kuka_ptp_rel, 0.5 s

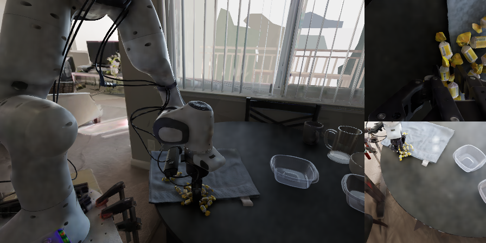R joints 26 23 -28 -149 46 165 -5, 404 -76 25, -1 0 -100, 62 78 -1, 27. Camera 55 -508 557, 51 76 -40, 83 -55 0

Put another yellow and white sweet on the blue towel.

PTP_REL {A1 0.20, A2 0.18, A3 -0.13, A4 0.12, A5 0.11, A6 -0.11, A7 0.02}
GRIP(26.7)
